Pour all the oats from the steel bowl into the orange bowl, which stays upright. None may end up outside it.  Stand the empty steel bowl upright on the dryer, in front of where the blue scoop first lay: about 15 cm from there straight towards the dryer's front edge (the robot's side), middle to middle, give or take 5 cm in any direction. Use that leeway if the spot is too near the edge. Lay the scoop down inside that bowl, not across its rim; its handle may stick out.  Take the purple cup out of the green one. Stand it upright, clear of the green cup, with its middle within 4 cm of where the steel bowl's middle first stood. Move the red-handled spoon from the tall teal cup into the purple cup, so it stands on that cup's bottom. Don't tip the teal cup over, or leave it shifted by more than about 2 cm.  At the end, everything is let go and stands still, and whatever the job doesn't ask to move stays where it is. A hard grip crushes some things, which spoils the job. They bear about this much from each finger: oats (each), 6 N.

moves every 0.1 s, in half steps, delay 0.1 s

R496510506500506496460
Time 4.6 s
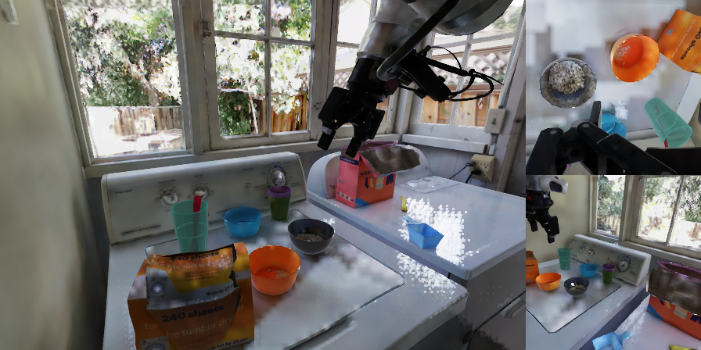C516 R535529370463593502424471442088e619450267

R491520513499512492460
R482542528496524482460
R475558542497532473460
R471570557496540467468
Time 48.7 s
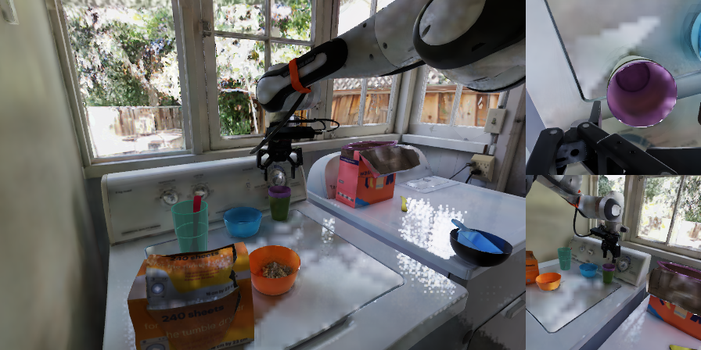C516 R514567449500600499402500480088e578483349

hold
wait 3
R501516502
R501528502
R501530502
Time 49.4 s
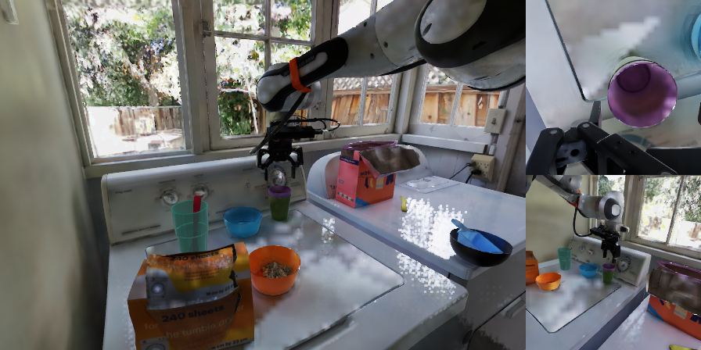C516 R515568448501600498402500480088e578483349

R500534504
R497532508
R496530511
R496528511
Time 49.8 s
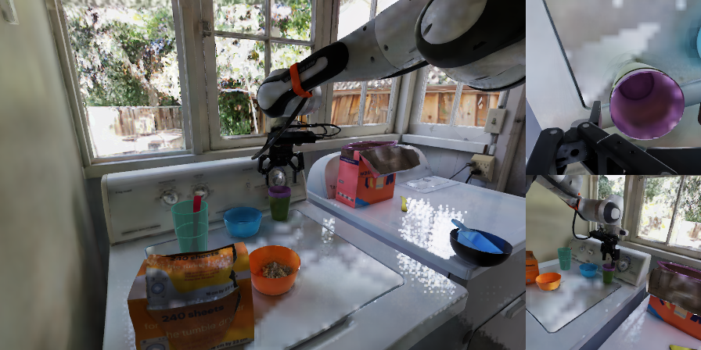C516 R515572447501600498402500480088e579483349

R495524513
R495526513
R493528514
R493528514
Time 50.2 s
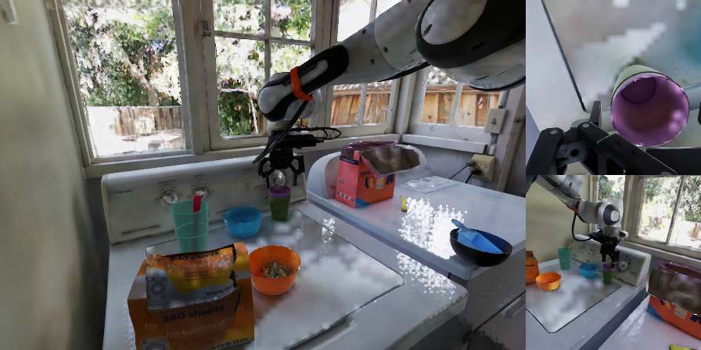C516 R516574447501600498402500480088e579483349

R491524515
R491518515
R491514515
R491510515
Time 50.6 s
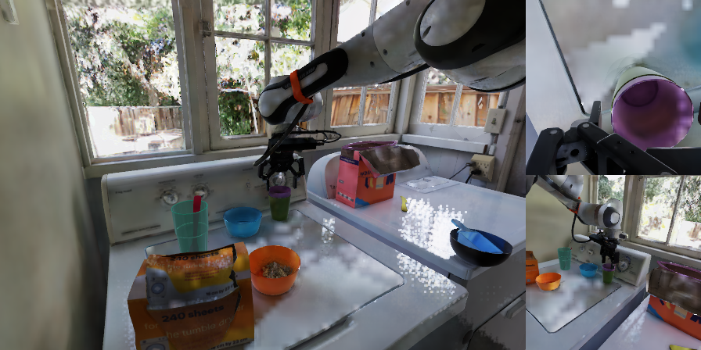C516 R516576447501600498402500480088e579484350

R491510515
R493510514
R494508511
R495504509
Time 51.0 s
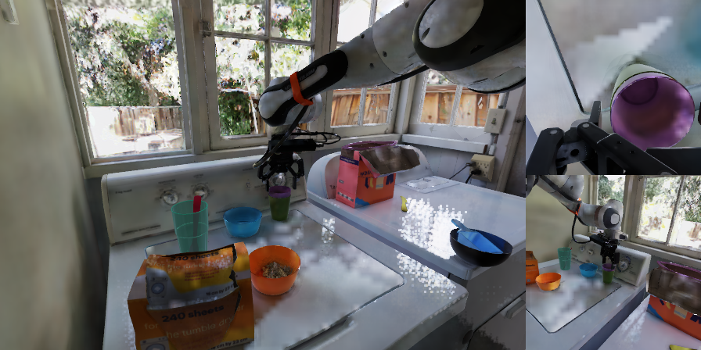C516 R515577448500600499402500480088e579484350

R494500507
R495496504
R497496503
hold
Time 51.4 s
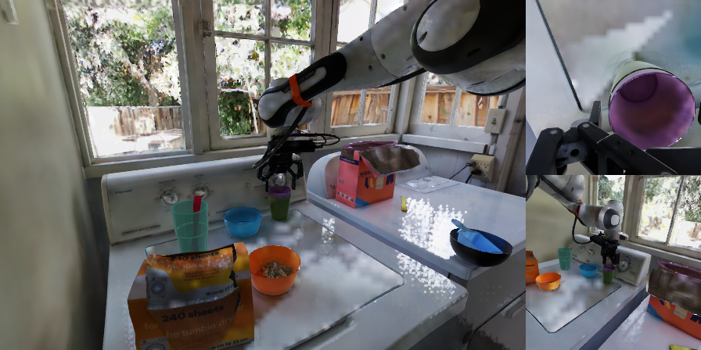C516 R514577449500600499402499480088e578485350

hold
hold
R503502497
R503500497
R503500497
R503498497
R503498497
R503498497
R503498497
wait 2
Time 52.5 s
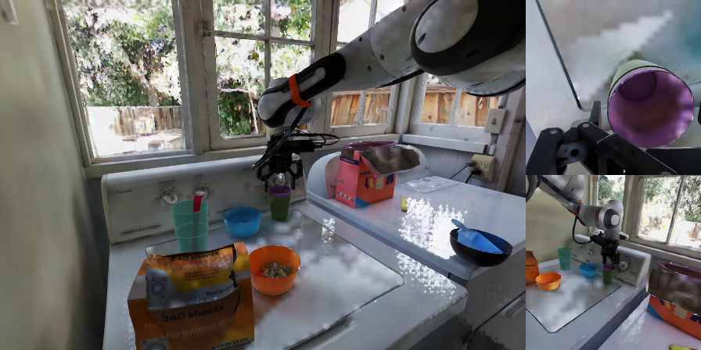C516 R514577449500600499402500480088e578485350

hold
hold
R500498500502500499460
R500498500502500499460
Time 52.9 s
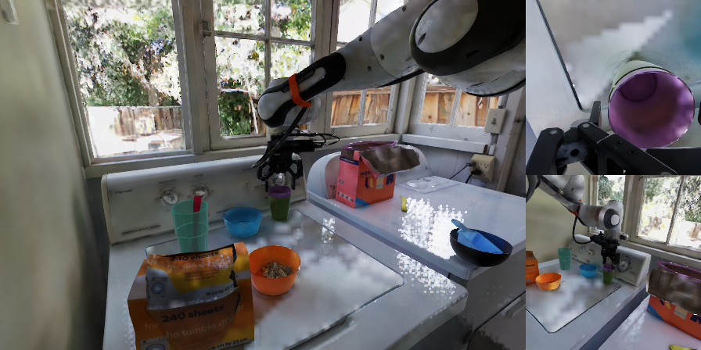C516 R514577449500600499402500480080e578485350

R500500500502500499460
R502500499502500499460
R503500501502500499460
R503500501502500499460
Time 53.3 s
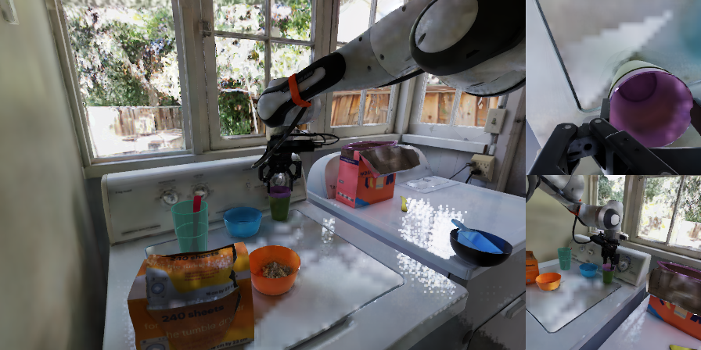C516 R514577449500600499402500480074e578485350

R503500501502500499460
hold
hold
hold
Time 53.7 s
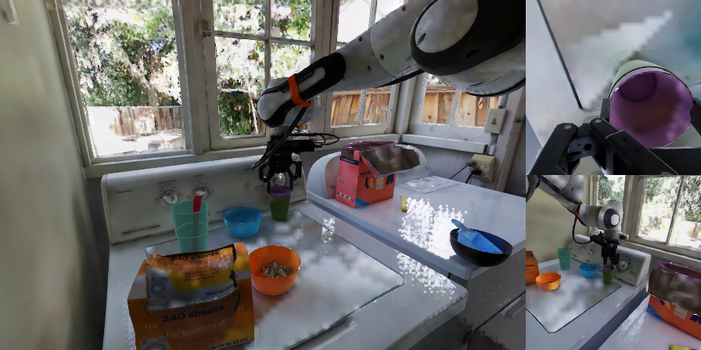C516 R515577449501600499402500480074e578485350

hold
R501484497
R502470495
R504438494
R504412489
R505386487
R503370488
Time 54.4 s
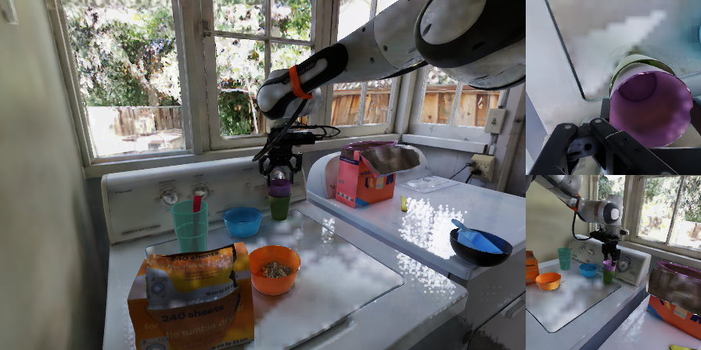C516 R515565449501600502402502480074e579481347

R501384482
R497408475494500505490
R505452447494500505490
R514486424492500506490
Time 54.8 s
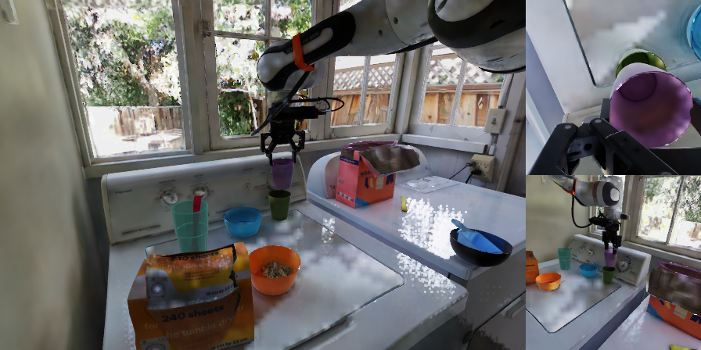C516 R516551447502600503402502480074e580475343

R518506419491500504490
R526512411494500505490
R529514405496500506490
R530514401497500508490
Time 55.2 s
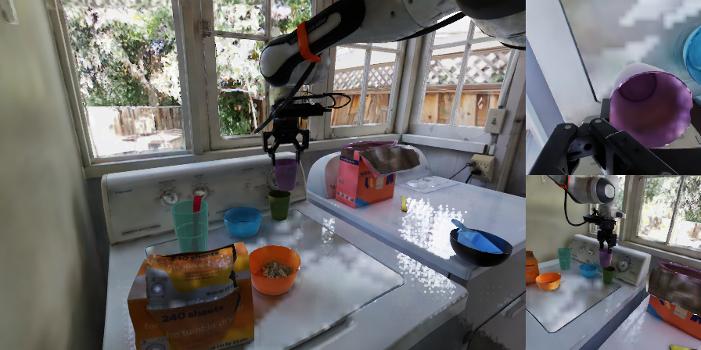C516 R520553436503600501402503480074e583467336

R533512393499500507490
R533510388499500507490
R532510391499500507490
R530516392499500507490
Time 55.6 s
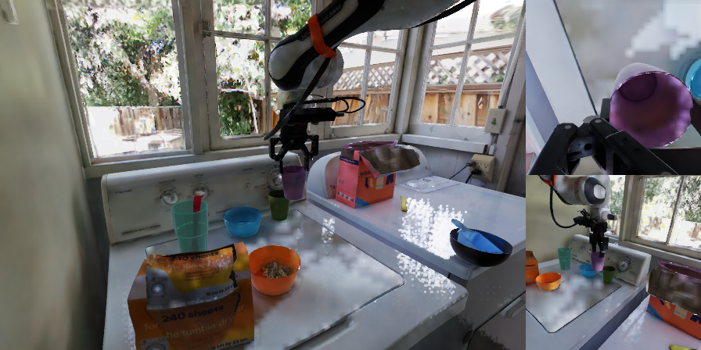C516 R524555424503600500402503480074e586460327

R529522395499500507490
R525524401499500507490
R522540413499498507490
R516554425501498508490
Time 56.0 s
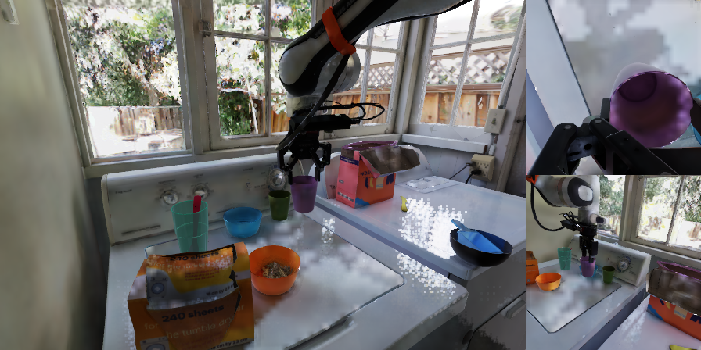C516 R530560410503600500402503481074e589453316

R510564436501498508490
R503568453500498509490
R497562469500498509490
R490552483500500509490
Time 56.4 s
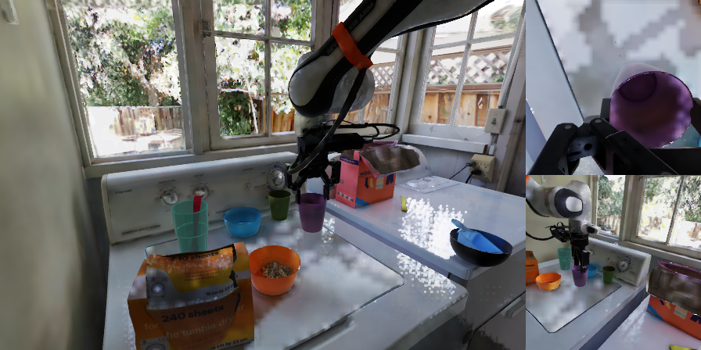C516 R533570403503600500402503480074e590452313

R487542491500500509490
R483536497499500507490
R481526502499500507490
R481524506499500507490
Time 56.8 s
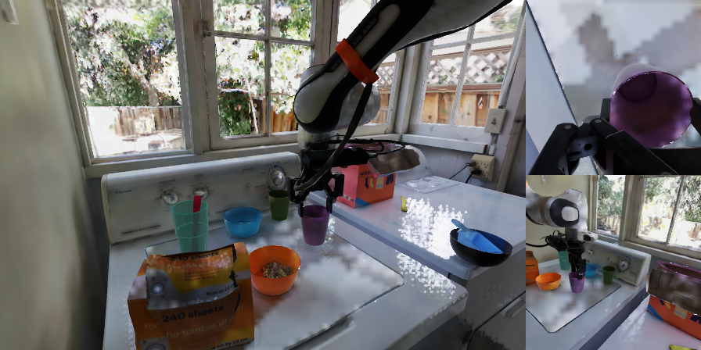C516 R534576400503600500402503480074e590452313

R480522509501500506490
R480522509501500506490
R480522509
R483524510
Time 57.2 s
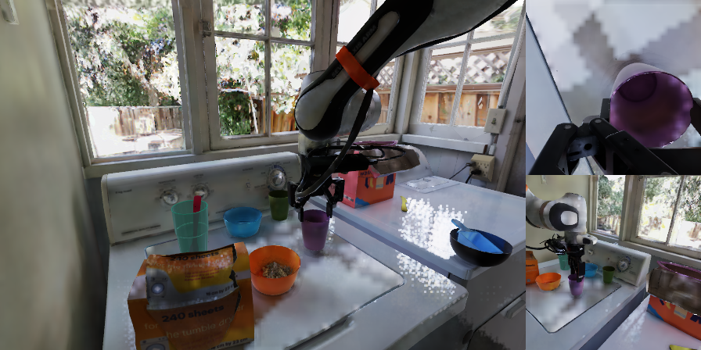C516 R534578399502600500402502480074e590452314

R483522510
R482516513
R482510513
R482504515
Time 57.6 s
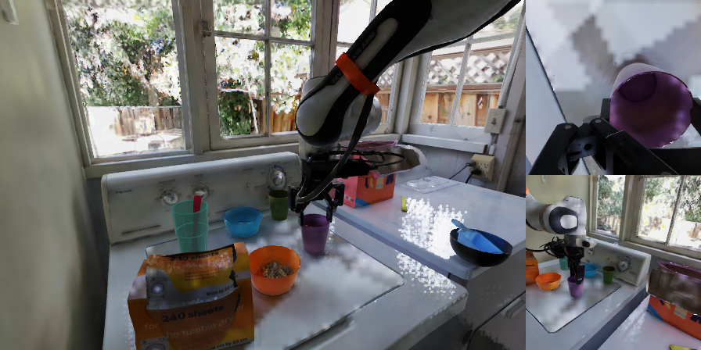C516 R534580399502600500402502480074e590453315

R482504515
R482502515
R482502515
R483502512
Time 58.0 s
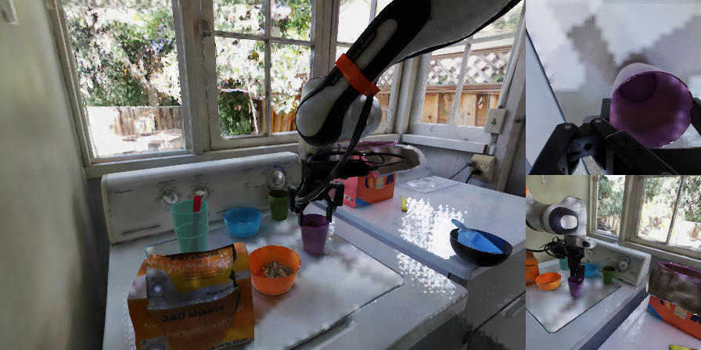C516 R534581399501600500402501480074e589453315

R485502511
R488502508
R489500505
R494500501
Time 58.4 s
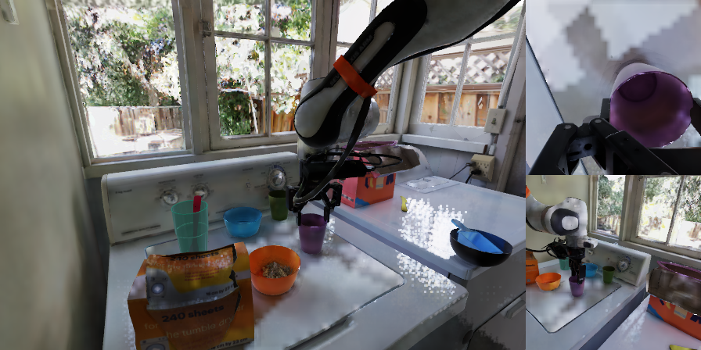C516 R532581401500600500402500480074e589453316

R495498498
R498498496
R500498496
R503498497
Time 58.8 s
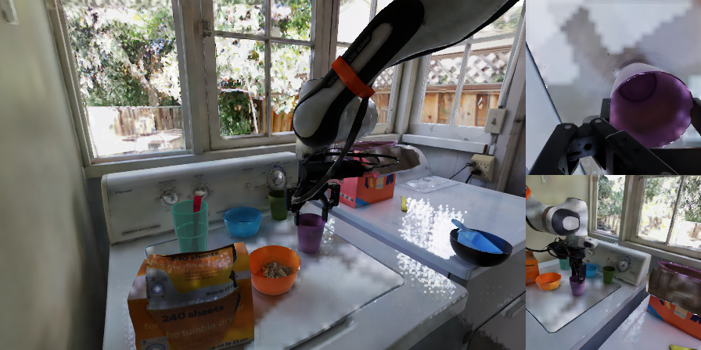C516 R531581401500600500402500480074e589454317

R503498497
R503498497
R503498497
R503498497
R503498497
R503498497
R503498497
R503498497
R503498497
R503498497
R503498497500500500515
R503498497500500500515
R503498497500500500515
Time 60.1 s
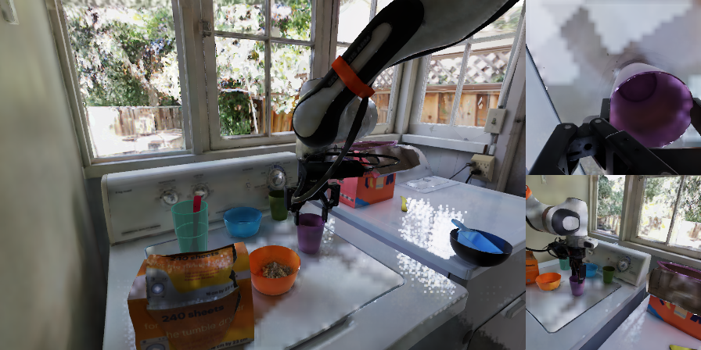C516 R531581401500600500402500480079e589454317

R503498497499500498508
R503498497
hold
hold
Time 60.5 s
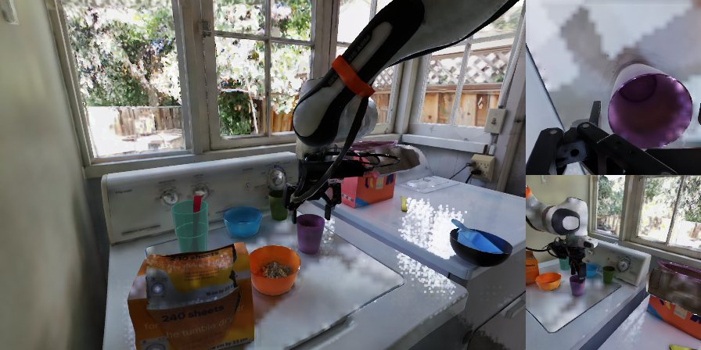C516 R532581401500600500402500480088e589454317

hold
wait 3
R500472500
R498444501
R475418503503504501500
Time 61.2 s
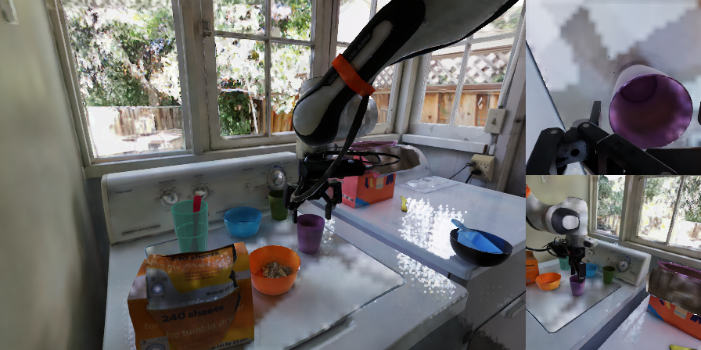C516 R532579400501600500402501480088e589453315

R450404505505510502500
R423418504507516501460
R405438504507518501460
R401460505507520501460
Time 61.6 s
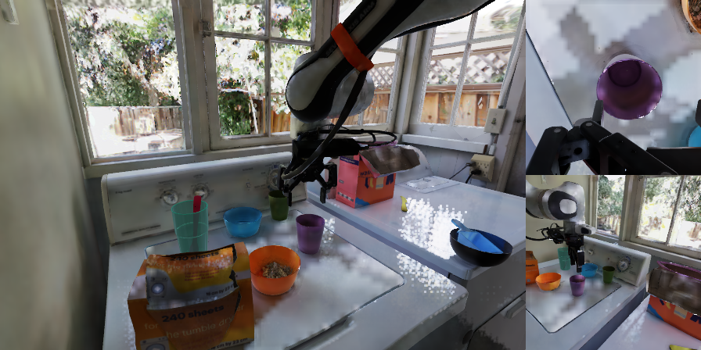C516 R524566400500600503401500486075e589451310

R402472512507520501460
R403476520508520499465
R403480524508520499475
R399482528507520497484
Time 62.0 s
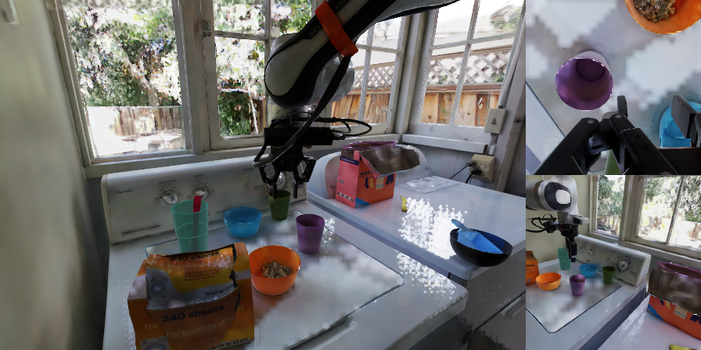C516 R509559399500600508400500498034e586452311

R396484527507520497493
R397484529508520499500
R394486528508520499500
R394488528508520499500
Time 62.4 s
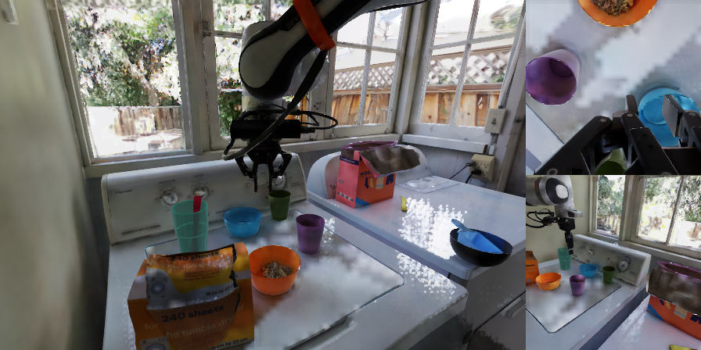C516 R498555399500599511400500507031e582454314

R394490528507520497500
R391496530507518497500
R389502531505516498500
R389506531505514498500
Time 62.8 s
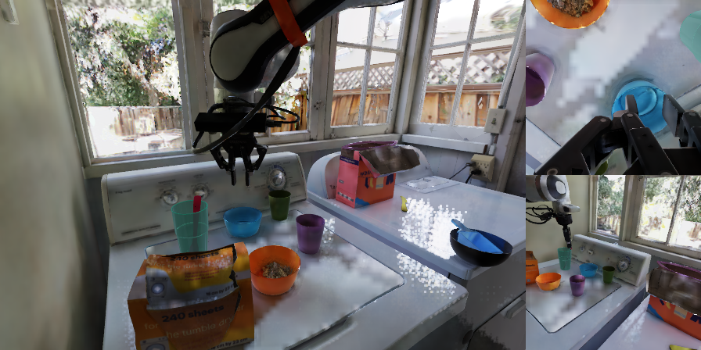C516 R484551399502599515401499516031e576458318

R396514532504510498500
R406520534504508498500
R418524533503506497500
R432526533503504497500
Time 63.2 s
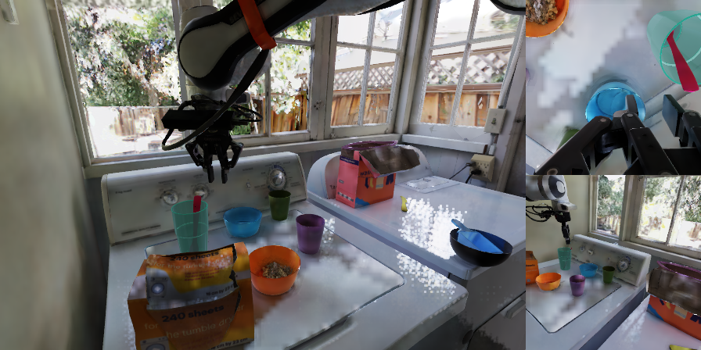C516 R470550400502599515402499520031e568465323

R442524531503504497500
R456522529
R463522525
R469522523505500496500
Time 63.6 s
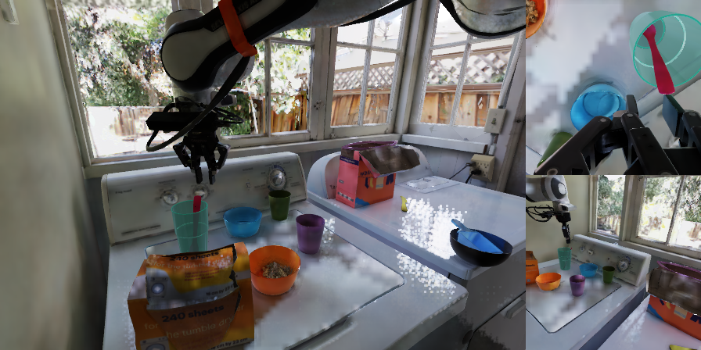C516 R465551401502599515402499521031e564469326

R471522522505500496500
R470524520505500496500
R470524520
R472524520
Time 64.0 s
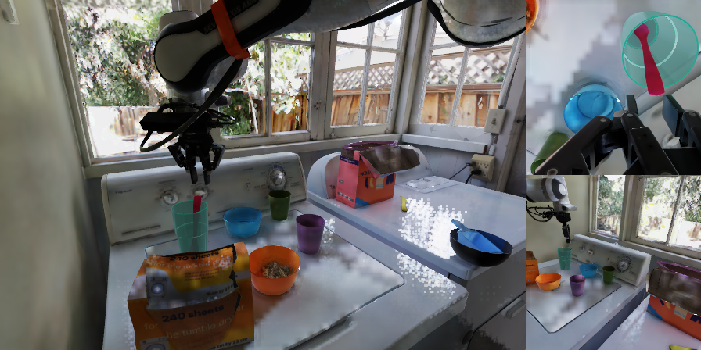C516 R462551401502599515402499521031e562471327

R476522520
R483522521
R488520521
R491520519505500496500
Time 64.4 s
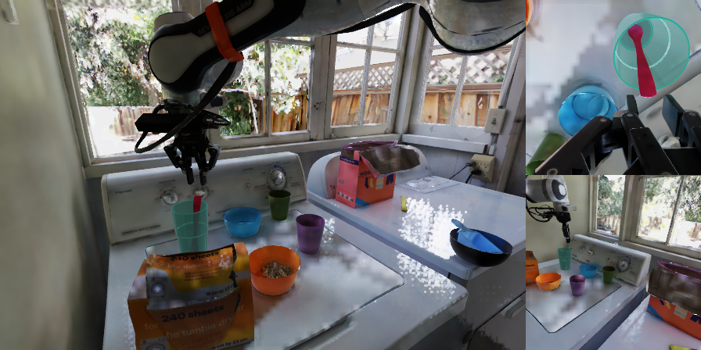C516 R460552401502599515402498521031e560473328

R493520519505500496500
R492520517505500496500
R491520513
R493514510
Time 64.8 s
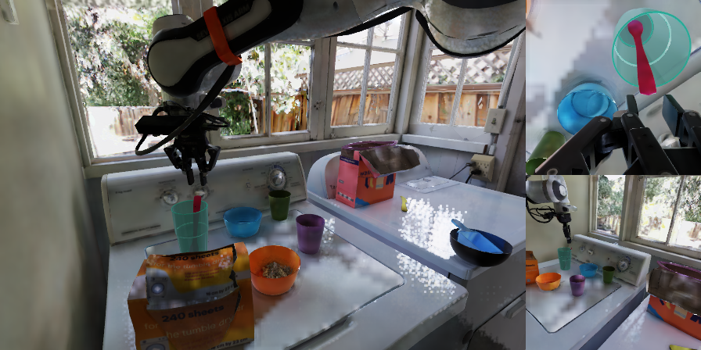C516 R460553403503599517402500521031e559474328

R496508506
R499500503
R503494501
R502494499
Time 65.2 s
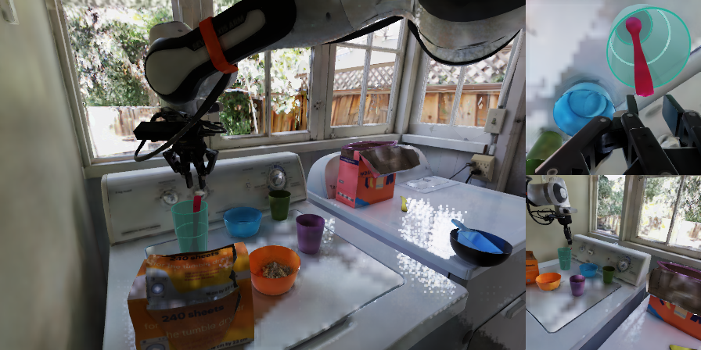C516 R459555404504598517402500521031e558476329

R503496497
R503498497
R503500497
R503500497
R503500497
R503500497
R503500497
R503500497
R503500497
R503500497
R503500497
R503500497
R503498497
R503498497
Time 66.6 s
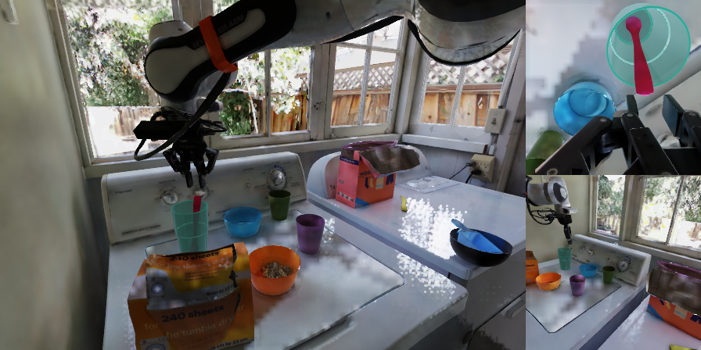C516 R459555404504598517402500521031e558476329

hold
hold
hold
hold
